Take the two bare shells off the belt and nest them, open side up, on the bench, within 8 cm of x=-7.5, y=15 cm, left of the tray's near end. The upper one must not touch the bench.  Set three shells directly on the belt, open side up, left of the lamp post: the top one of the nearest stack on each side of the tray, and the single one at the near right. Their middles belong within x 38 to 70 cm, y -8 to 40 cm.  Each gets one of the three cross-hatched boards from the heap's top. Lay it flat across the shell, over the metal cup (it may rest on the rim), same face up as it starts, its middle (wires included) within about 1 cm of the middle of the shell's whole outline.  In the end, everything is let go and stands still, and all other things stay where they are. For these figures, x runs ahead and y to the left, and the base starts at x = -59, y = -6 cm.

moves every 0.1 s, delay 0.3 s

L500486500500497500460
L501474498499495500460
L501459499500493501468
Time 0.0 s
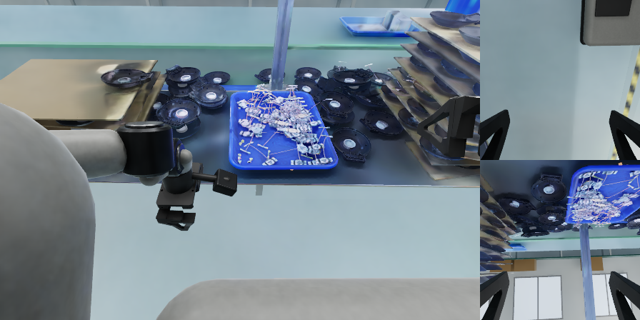C546 R577553316495563577400496497089e616564222 L474613319501600501498501400089e417527266

L500455498500492501488e506469493
L501454498499492500500e507466491
L499453501501492501500
L499464501501493501500
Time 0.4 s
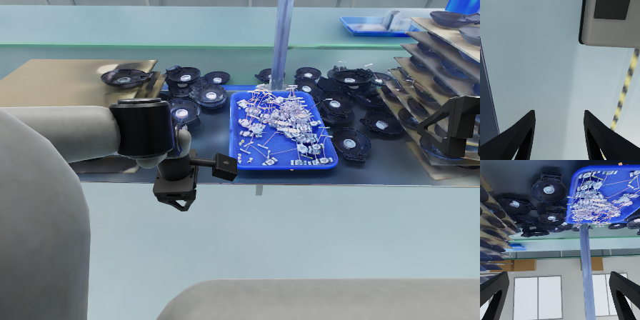C546 R577553316495563577400496497089e616564222 L474600319501600499507499400042e417521264

L501474498499495501500
L501488497e505487496
L502496497e504491496
L502500498
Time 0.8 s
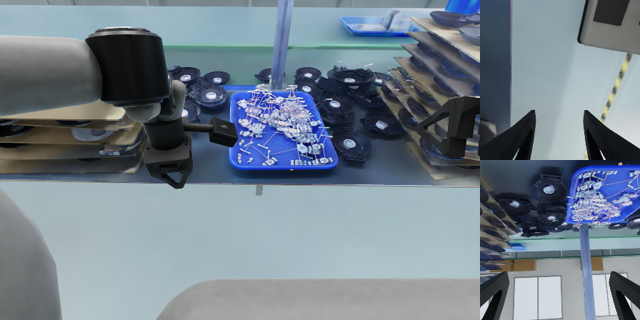C546 R577553316495563577400496497089e616564222 L473585320500600501517501402042e419512262

L503501499
L502502499
L502502499
L502501499
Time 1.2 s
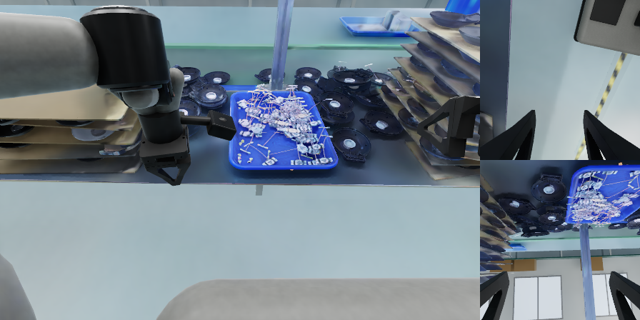C546 R577553316495563577400496497089e616564221 L473583319499600499520500402042e421509261

hold
hold
hold
B502504495
B504509490
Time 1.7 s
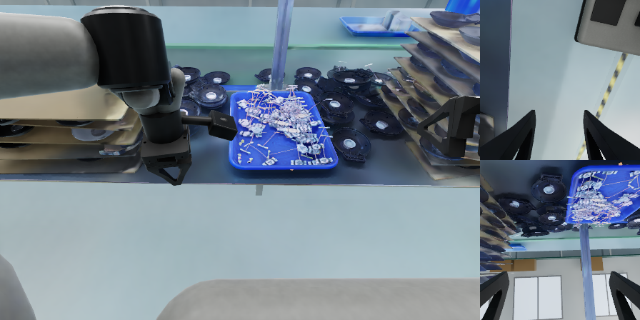C546 R577553316495563577400496497089e615564221 L473583319499600500519500402042e420509262

B506513486
B508516485
B509517484
B509518484
B509518484
B509518484
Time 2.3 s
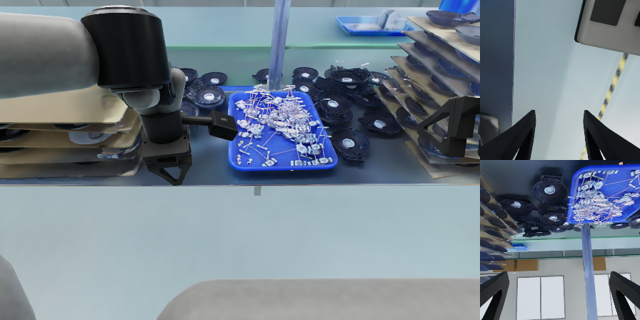C546 R575552318495563577400496497089e613563223 L471582321499600500519500402042e418509264

B509517485
B509517485
B509517485
B509517484
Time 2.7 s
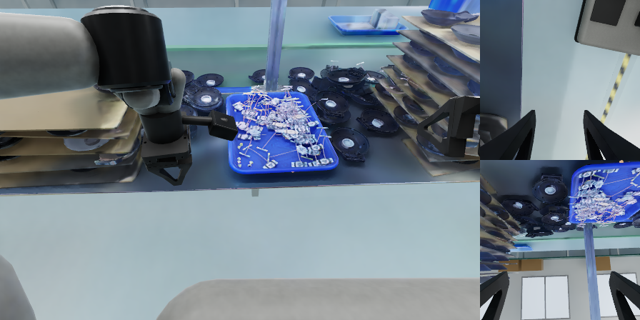C546 R576554318495563577400496496089e615565224 L472584321499600500519500402042e419510263

B509518484
B509518484
B509518484
B509518485
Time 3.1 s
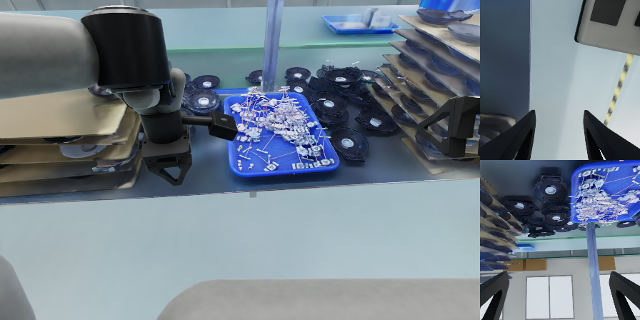C546 R574553318496563577400496497089e612564223 L470583322499600500518500402042e417509264

B509517485
B509517485
B509517484
B509517484
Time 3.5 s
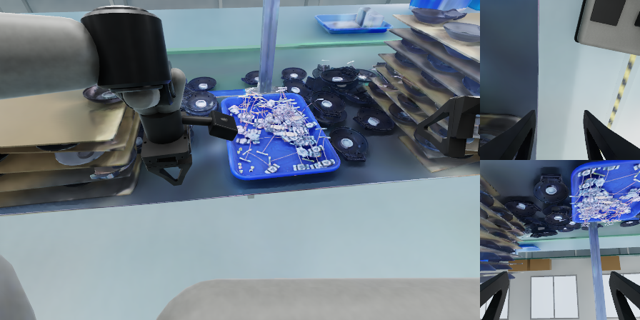C546 R574552316496563577400496498089e612563222 L471582321499600500518500402042e417508263

B509518484
B509518484
B509518484
B509518484
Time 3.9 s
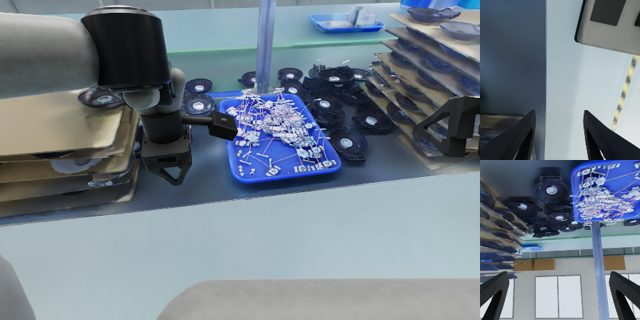C546 R574552318496563577400496497089e612564223 L470582322499600500518500402042e417509264

B509517485
B509517485
B509517485
B509518484
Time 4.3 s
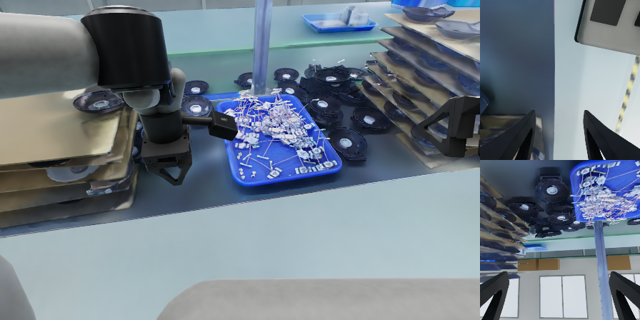C546 R576558318495563577400496496089e615569224 L472588321499600500519500402042e420514263

B509518484
B509518484
B509518484
B509518485
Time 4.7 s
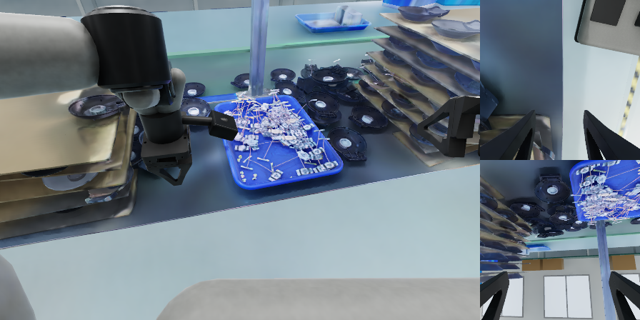C546 R574554317496563577400496498089e612566222 L471584322499600500518500402042e417511264

B509518484
B509517484
B509517484
B508517484
